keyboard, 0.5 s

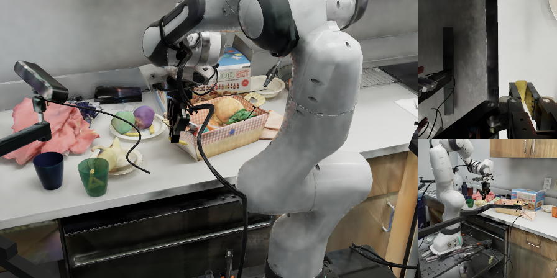R -89 677 1228, -15 98 -9, -31 4 95, 13. Camera 1016, 0 49 87, 100 0 0

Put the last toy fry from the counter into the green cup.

> a52 r2 s13 k1 q3 j5 x13
